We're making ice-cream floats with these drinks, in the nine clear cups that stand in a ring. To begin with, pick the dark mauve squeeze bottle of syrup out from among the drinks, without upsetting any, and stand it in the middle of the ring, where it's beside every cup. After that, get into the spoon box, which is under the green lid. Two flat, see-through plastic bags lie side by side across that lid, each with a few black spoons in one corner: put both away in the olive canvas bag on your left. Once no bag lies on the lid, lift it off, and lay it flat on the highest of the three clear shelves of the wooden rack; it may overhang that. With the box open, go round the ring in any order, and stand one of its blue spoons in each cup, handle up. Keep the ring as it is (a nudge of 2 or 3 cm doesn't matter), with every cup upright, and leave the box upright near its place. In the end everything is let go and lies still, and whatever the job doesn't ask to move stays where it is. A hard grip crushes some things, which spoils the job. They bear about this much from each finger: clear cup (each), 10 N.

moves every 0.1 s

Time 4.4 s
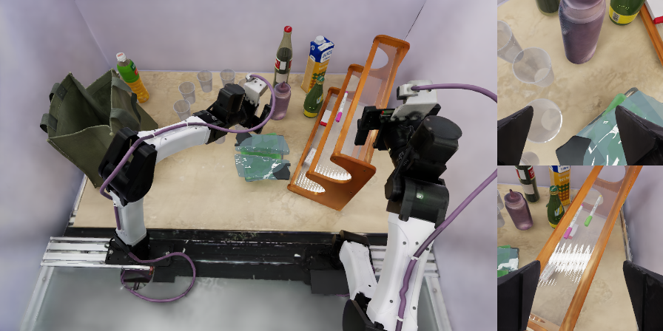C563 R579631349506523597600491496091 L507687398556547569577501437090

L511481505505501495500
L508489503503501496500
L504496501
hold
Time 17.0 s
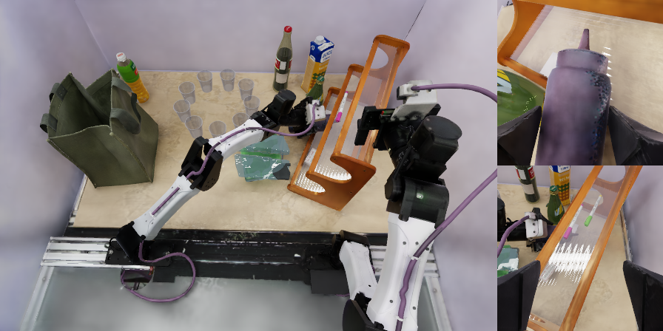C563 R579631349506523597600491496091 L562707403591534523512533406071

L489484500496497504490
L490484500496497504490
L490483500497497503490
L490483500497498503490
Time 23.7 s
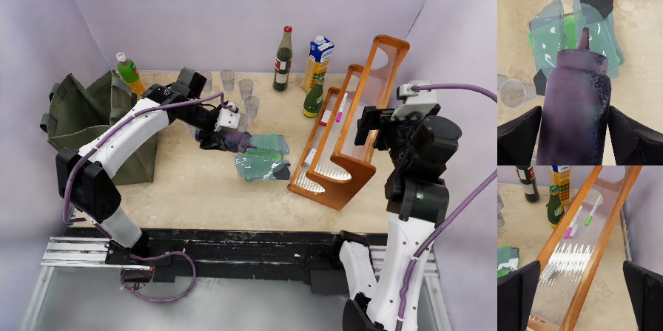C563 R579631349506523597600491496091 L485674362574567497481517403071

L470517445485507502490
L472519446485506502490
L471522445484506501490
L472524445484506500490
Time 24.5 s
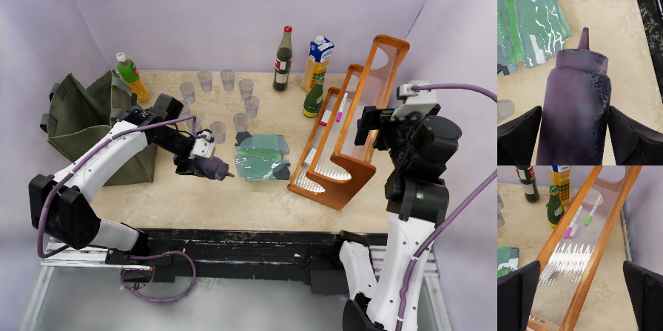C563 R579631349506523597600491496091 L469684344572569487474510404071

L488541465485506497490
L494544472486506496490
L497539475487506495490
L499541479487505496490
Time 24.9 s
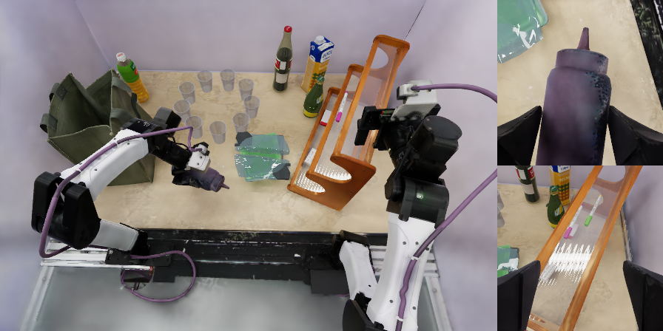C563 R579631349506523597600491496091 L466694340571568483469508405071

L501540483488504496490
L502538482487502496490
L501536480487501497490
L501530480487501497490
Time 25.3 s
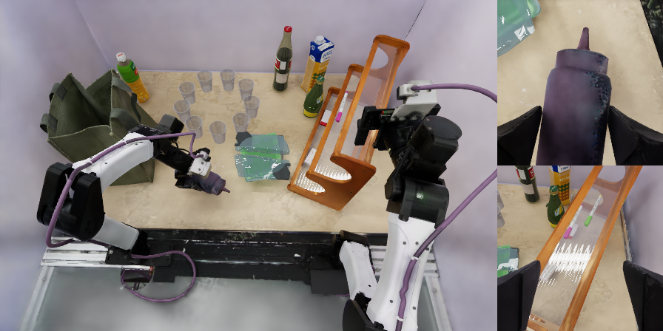C563 R579631349506523597600491496091 L466702341571568482467509406071

L501527479487501497490
L500525478486501497490
L499522476485500498490
L499520475484500498490
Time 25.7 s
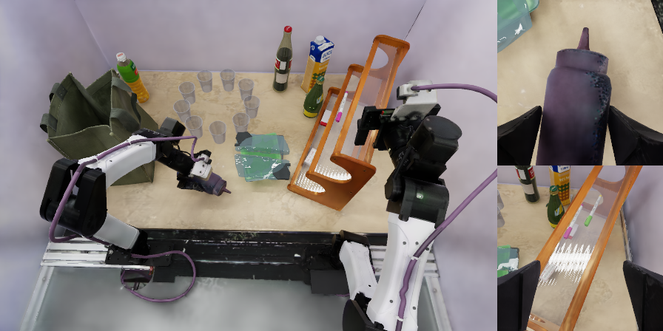C563 R579631349506523597600491496091 L466706342572567482467511406071

L499520475484500498490
L499521474484500498490
L498523472484500498490
L498521472484500498490
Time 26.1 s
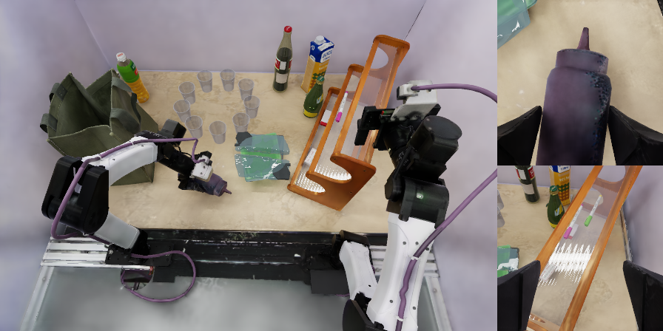C563 R579631349506523597600491496091 L467709343572567483467511406071

L498517473484500498490
L498514473484500498490
L498512473484500498490
L498512472483500498490
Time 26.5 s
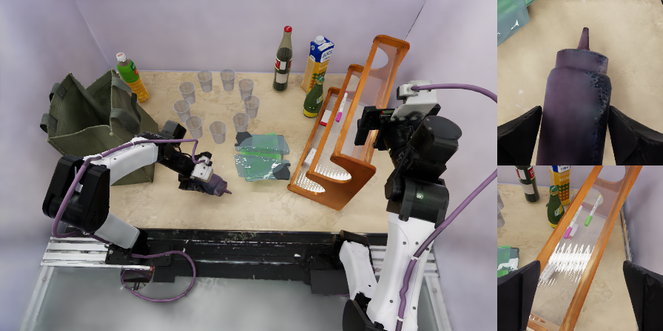C563 R579631349506523597600491496091 L467710343572567483467512406071

L498512471483500499490
L498511473484500499490
L498506478488500500490
L499501485492500500490
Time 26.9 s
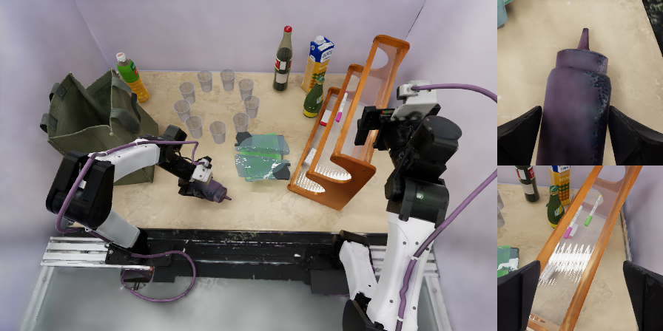C563 R579631349506523597600491496091 L467712338573564476467503406071

L499500490495500500490
L498501493496500501490
L499501496
L499501498
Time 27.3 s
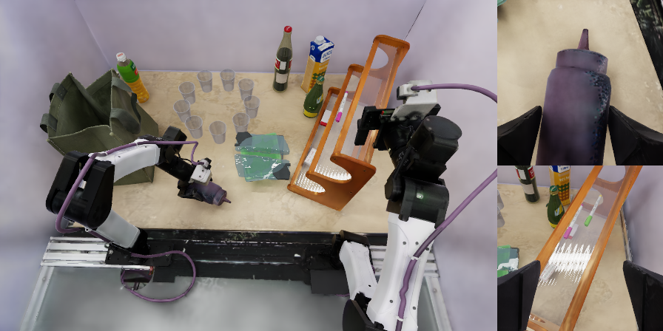C563 R579631349506523597600491496091 L466712336573563474467499406071

hold
hold
hold
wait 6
L499501501500500500521
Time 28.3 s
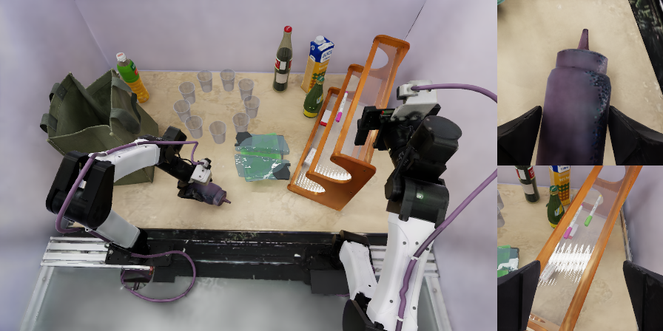C563 R579631349506523597600491496091 L466712336573563474467499406071

L499501501500500500521
L499500501500500500520
hold
hold
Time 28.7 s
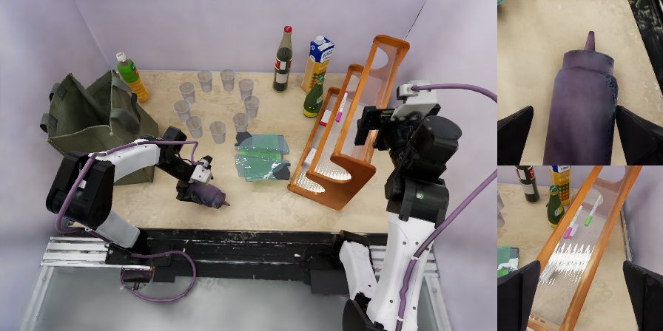C563 R579631349506523597600491496091 L466712336573563473467499406090

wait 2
L500501502505500507500
L500503502509500514500
L500504502512500520500
L499504503516500524500
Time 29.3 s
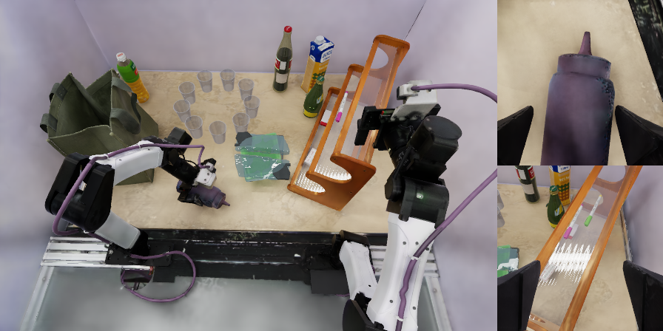C563 R579631349506523597600491496091 L467713334566570474465498406090

L495505507517498526500
L492506509518496527500
L491507511518495528500
L492504513520495528500
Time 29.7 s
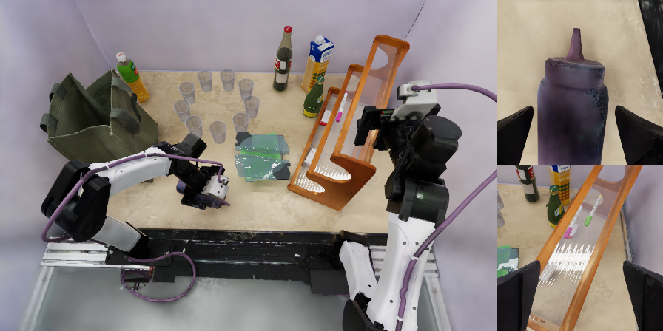C563 R579631349506523597600491496091 L467716332547586480462500408090

L493502516521495527500
L494498519522495526500
L495497520523495526500
L494498519522494526500
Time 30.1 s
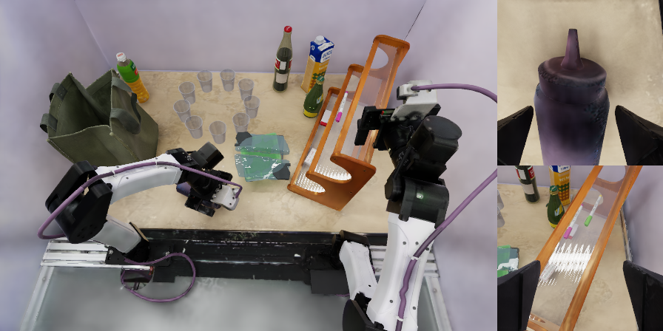C563 R579631349506523597600491496091 L468717332527596494459506409090

L492500516521494527500
L491499515521494527500
L491496516521495527500
L492495516522496526500
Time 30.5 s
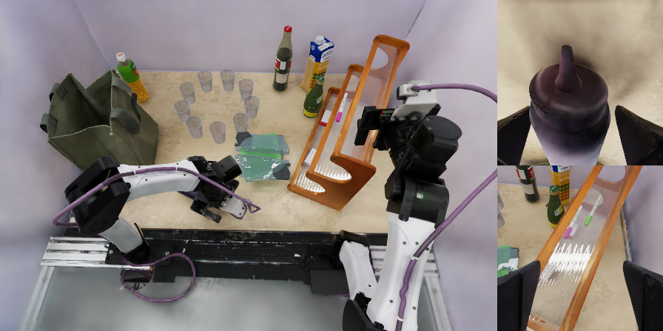C563 R579631349506523597600491496091 L467719332503600507458508410090

L492494515522496526500
L492493514522496526500
L493491513519497519500
L493488514516497512500
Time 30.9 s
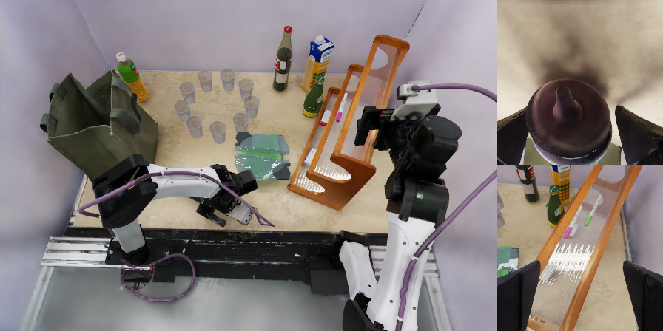C563 R579631349506523597600491496091 L467721333483597518456509411090

L493487513512498507500
L495487513510498504500
L498488511509499503500
L499489511509499502500
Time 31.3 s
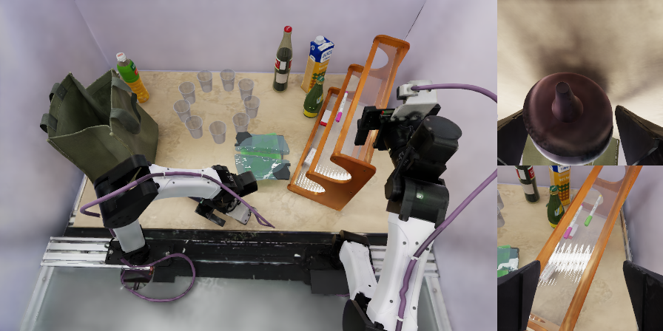C563 R579631349506523597600491496091 L466720334480595522457511410090

L500490510508500502500
L500492508506500501500
L500494505504501501500
L500496502
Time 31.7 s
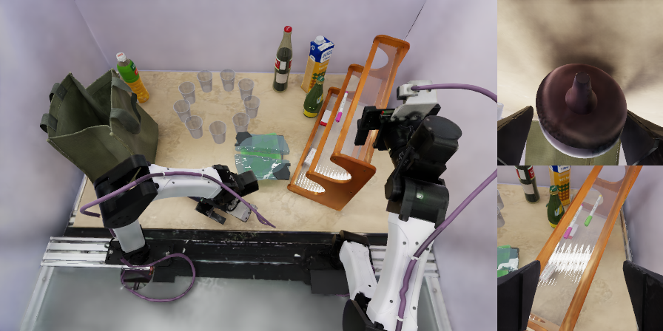C563 R579631349506523597600491496091 L466718336478594527457516411090

L500498501
hold
hold
hold
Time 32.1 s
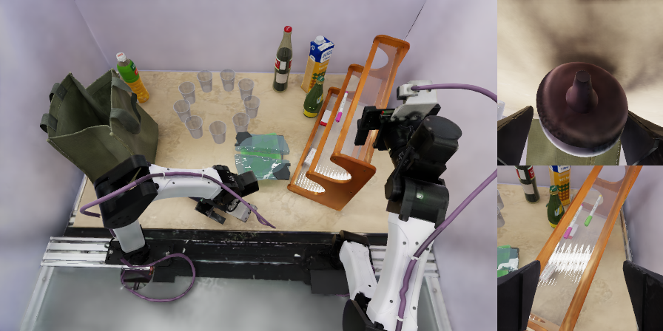C563 R579631349506523597600491496091 L465718336478593528457516411090

L501499499500500499460
L501499500500500499460
L501499500500500499460
L502500500500500498460
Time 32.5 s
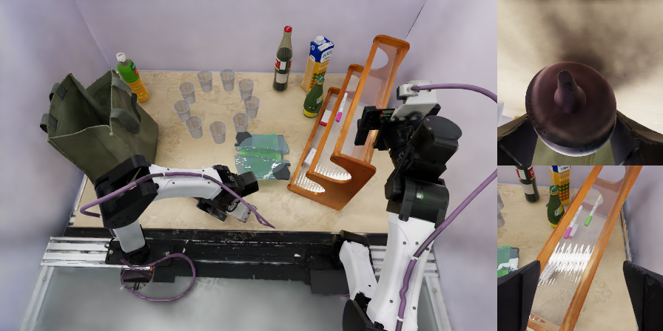C563 R579631349506523597600491496091 L465718336477593528457516411069

L502500500500500498460
L502500500500500498460
L501494500
L500488500
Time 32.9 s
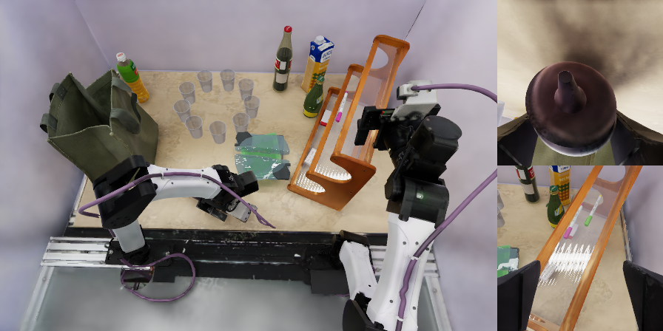C563 R579631349506523597600491496091 L466718336479594527457516411069

L500477501
L501467503
L501456504
L499450504
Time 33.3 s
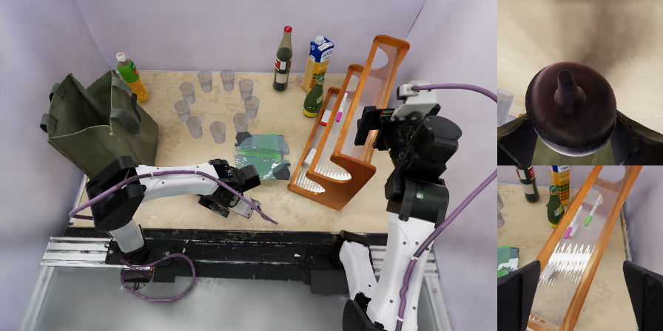C563 R579631349506523597600491496091 L469709337483594528458519411070

L494463501499500505490
L490478499499500506490
L487492497498500507490
L488498497498500506490
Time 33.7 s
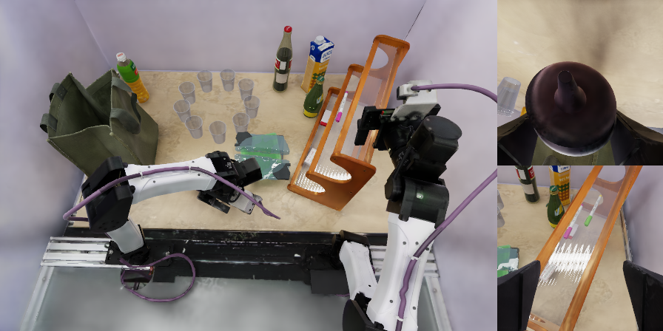C563 R579631349506523597600491496091 L469702337482594528458519411070

L491498499499500505490
L493498500499500504490
L494498500500500504490
L497498501
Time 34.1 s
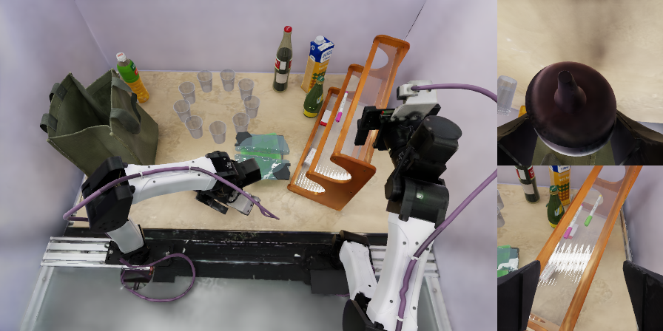C563 R579631349506523597600491496091 L467702336480594527457516411070

L499499502
L500499503
L501500503
L500500502
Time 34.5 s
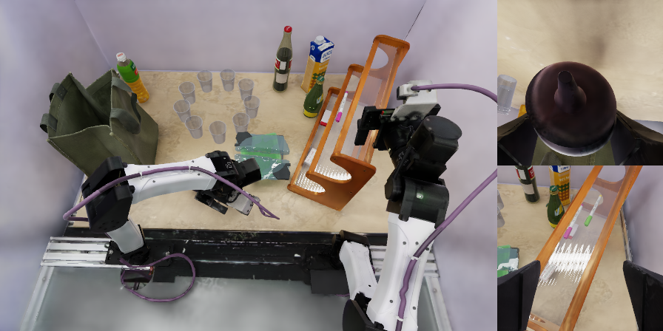C563 R579631349506523597600491496091 L467701336479594527457516411070

L500501502
L500501502
hold
hold
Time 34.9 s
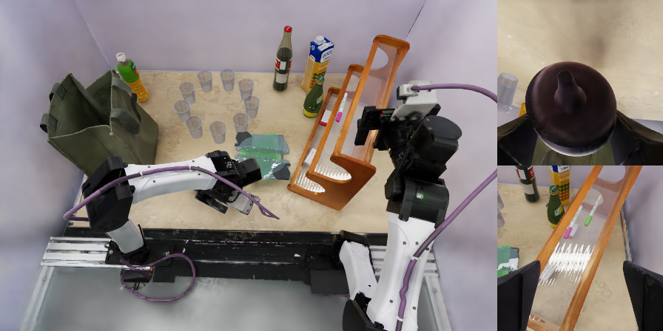C563 R579631349506523597600491496091 L467701337479594528457517411070

hold
hold
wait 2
L498489503501496493490
L495478505503491487490
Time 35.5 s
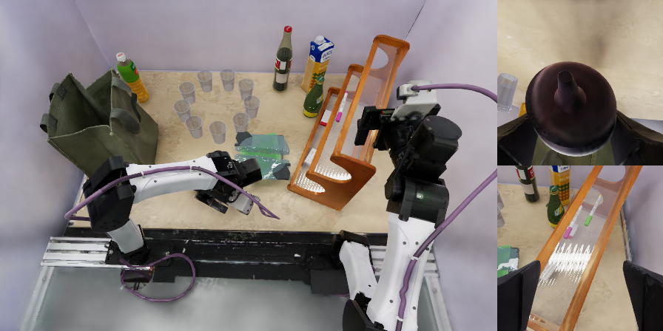C563 R579631349506523597600491496091 L467701337479594528458517411070

L495470511505487481490
L496464514506484476490
L501465518507483474490
L506470521507483473490
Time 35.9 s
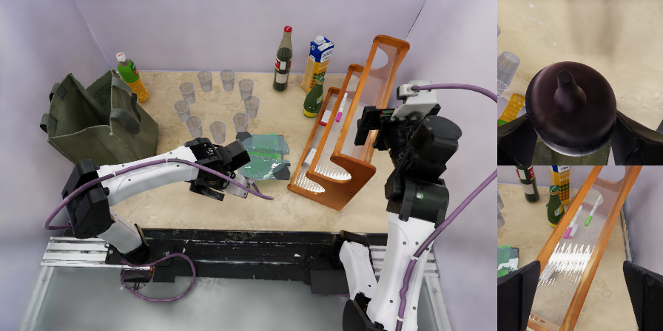C563 R579631349506523597600491496091 L464692342489594532474528408070

L510476525507484474490
L514477530508484473490
L518476536510484471490
L521473541512484470490
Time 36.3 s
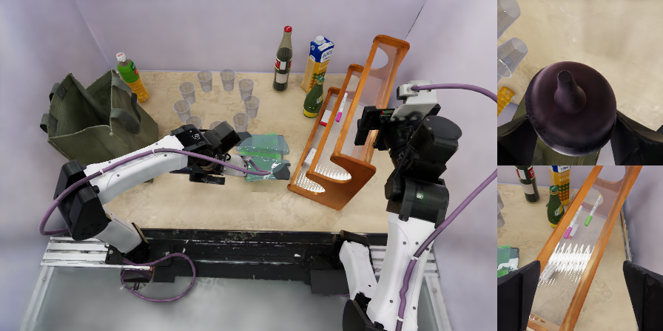C563 R579631349506523597600491496091 L463688350498594535495535407070

L522471545513484469490
L523469548514484468490
L524469551515485468490
L524469553516485468490
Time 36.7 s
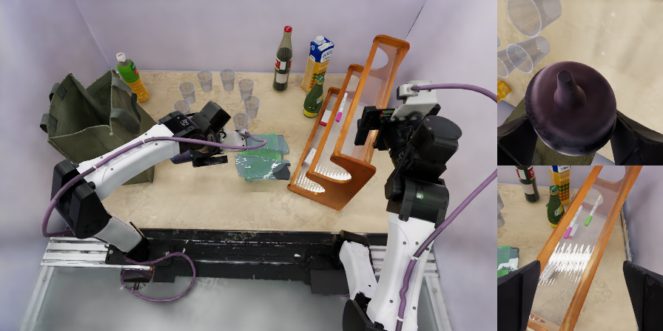C563 R579631349506523597600491496091 L464683361508589544519542411070

L524475542513490474490
L525475544513491474490
L525475548514491473490
L524477543512493476490
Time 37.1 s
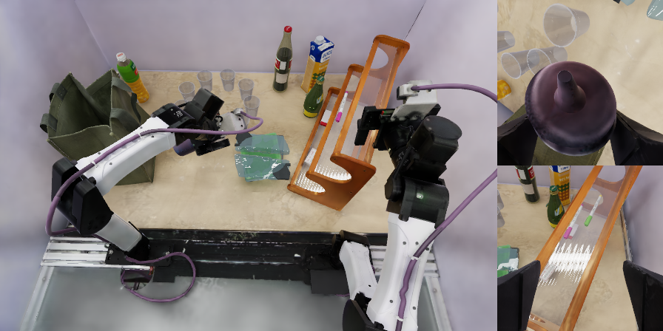C563 R579631349506523597600491496091 L465681371515585551535544418070

L522474549514491474490
L523470553516491473490
L523471546515493475490
L522468552517493473490
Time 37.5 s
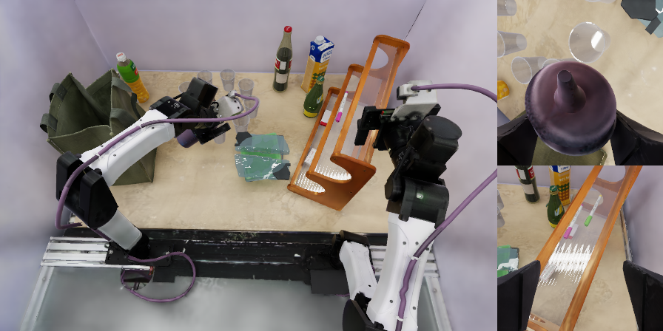C563 R579631349506523597600491496091 L465679380518580558550543425070

L522466555518492472490
L522466549517495474490
L521464555519494473490
L521462557520493471490
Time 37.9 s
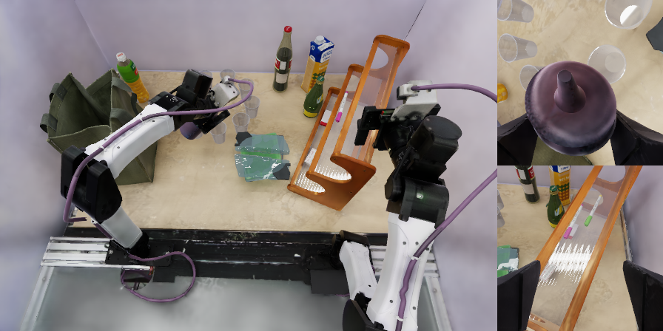C563 R579631349506523597600491496091 L465679390521574564563540433070

L522462550519495474490
L521461555520494471490
L520460558521494470490
L520459550520496473490
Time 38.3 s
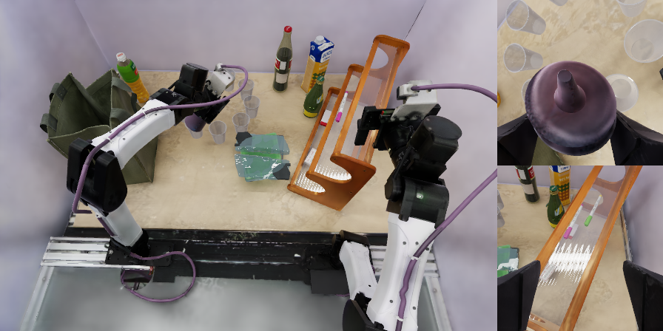C563 R579631349506523597600491496091 L465679400524567570575534443070

L519460555521495471490
L520460557522495469490
L521464563523494466490
L520468567524493464490
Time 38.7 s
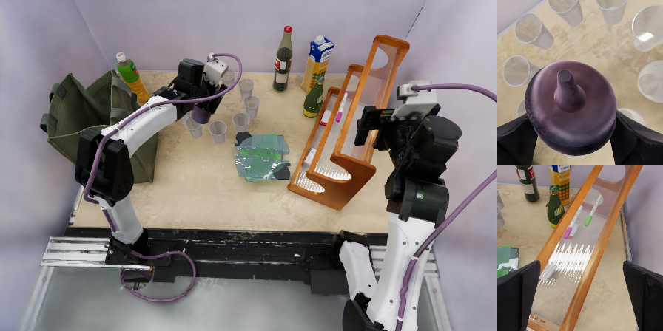C563 R579631349506523597600491496091 L466682412526559576585523454070

L519464553522496470490
L520467548522497471490
L520473544521498472490
L519487540519499475490
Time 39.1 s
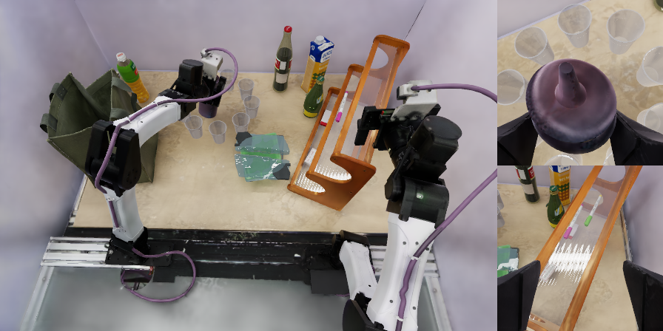C563 R579631349506523597600491496091 L467686422527550582592510463069

L516498535518500479490
L515500525517502483490
L515497517517504486490
L515491515517505488490
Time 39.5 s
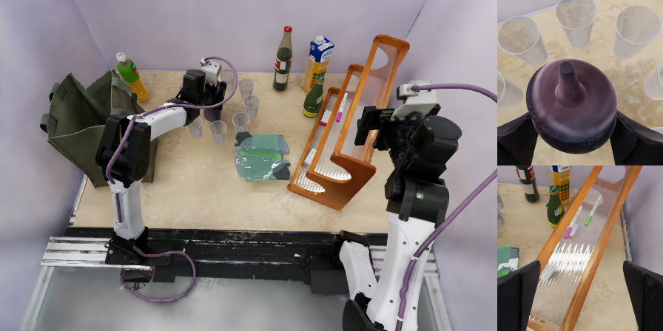C563 R579631349506523597600491496091 L468698426526548583594505467070

L514480515518505489490
L514477514517505489490
L513482511515505490490
L512485510514505490490
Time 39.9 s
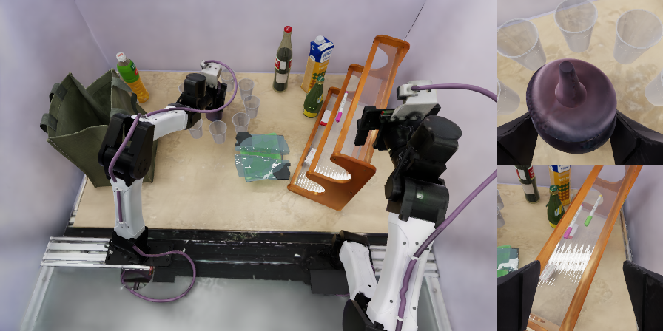C563 R579631349506523597600491496091 L468699428527544586595504468070

L512488509513506491490
L511491507511506492490
L511494506510506492490
L510497504509506493490
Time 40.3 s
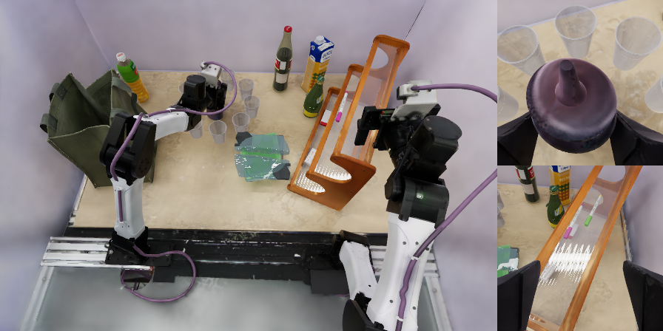C563 R579631349506523597600491496091 L469699429528540587595503468070

L510500503508506493490
L509500502507506494490
L509500501506506494490
L508500500505506494490
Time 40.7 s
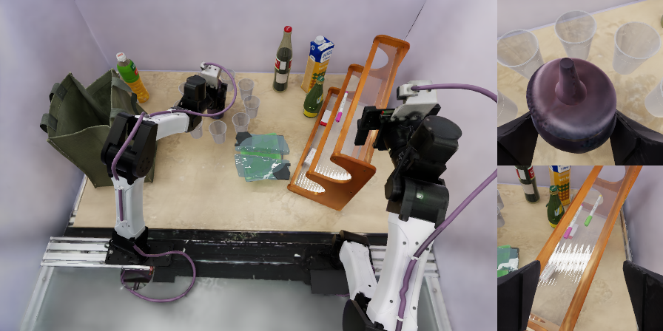C563 R579631349506523597600491496091 L469699430529537588595503468069

L508500500505506495490
L508500499505506495490
L508500499505506495490
L508499499504505495490
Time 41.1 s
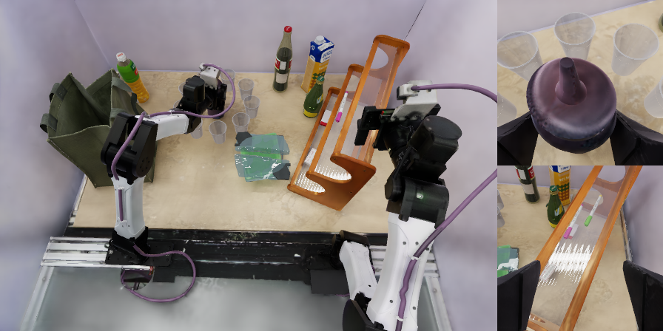C563 R579631349506523597600491496091 L469699430530535589594502467069

L508499500503505496490
L508499500502504497490
L507499499501503498490
L505499499
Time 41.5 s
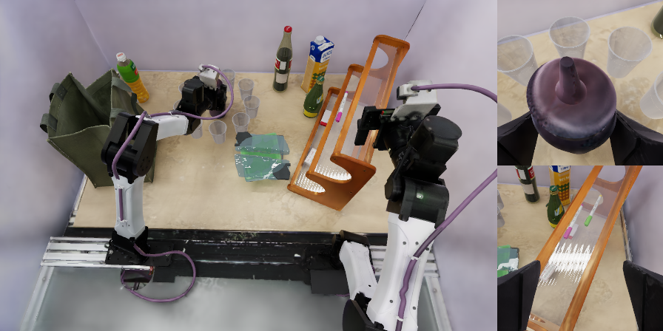C563 R579631349506523597600491496091 L470700430534532588593500464069

L503499499
L502499499
hold
hold
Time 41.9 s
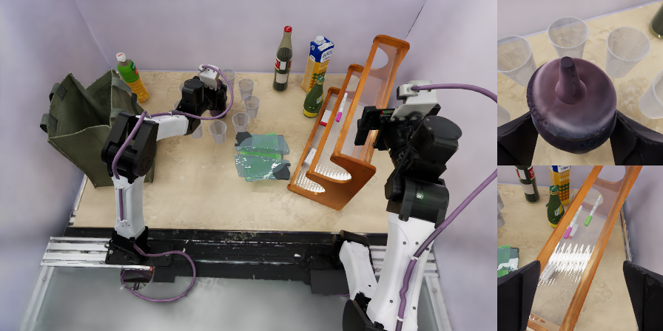C563 R579631349506523597600491496091 L471700430534532588593500464069

L499499500500499500522
L499499500500499500522
L499499500500499500521
L498499500
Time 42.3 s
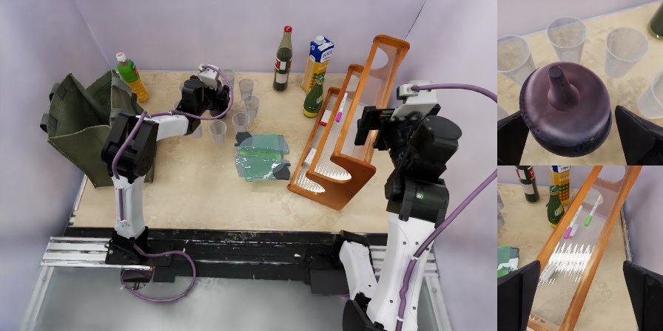C563 R579631349506523597600491496091 L471700430535532588593499463090

L498499500
L498499500
L498499500
L493487488
L490474476
L487455466500500502500
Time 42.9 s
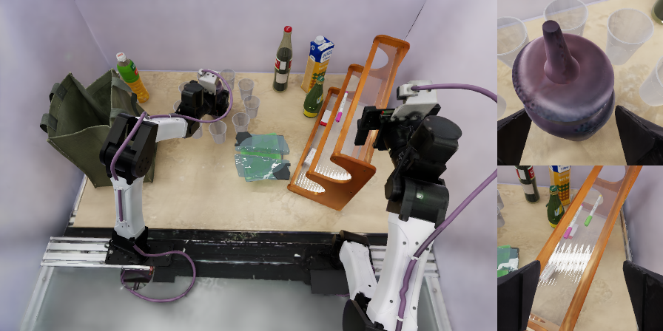C563 R579631349506523597600491496091 L469703425534537586593499463090

L487426466504501501500
L492426480507501500500
L496434479505505504500
L499454475499509509500
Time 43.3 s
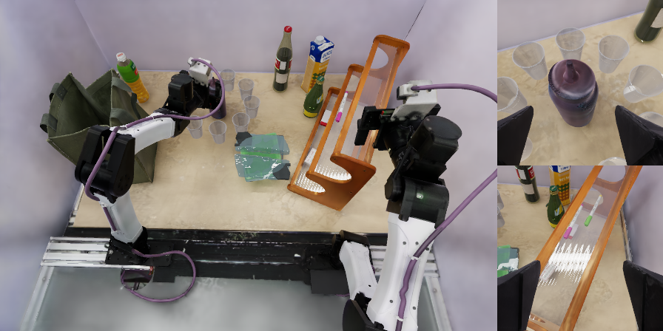C563 R579631349506523597600491496091 L467683418535533588593500463090

L510474470493515514500
L522472469493520515500
L537469472495524513500
L546472473495527512500
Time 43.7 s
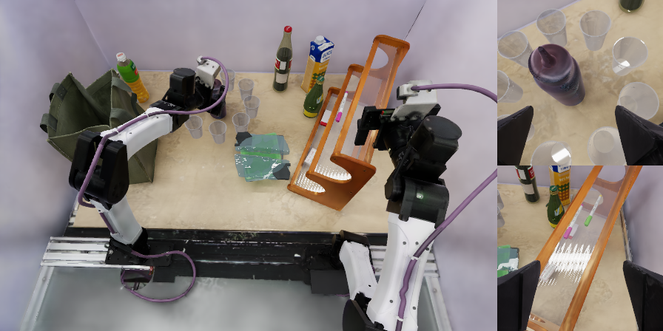C563 R579631349506523597600491496091 L472681410543546578585508449090

L536478479497521509500
L535486481496520508500
L536495482495520508500
L535498485495518507500
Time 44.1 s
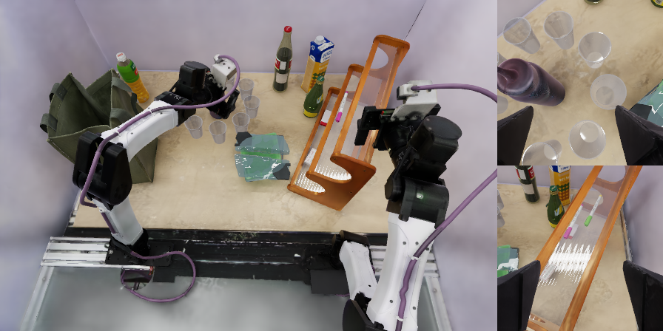C563 R579631349506523597600491496091 L482678405552553567574511434090

L541500483495520506500
L543503481495521506500
L539501483495519505500
L542500482496521505500
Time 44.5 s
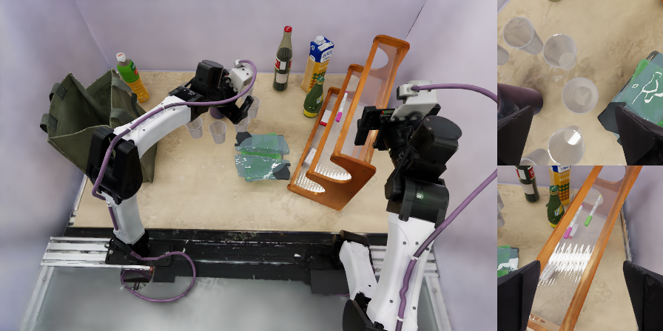C563 R579631349506523597600491496091 L493681400559560554561510422090

L543500479495521505500
L539499481496520505500
L541500478496521505500
L541502475496523505500
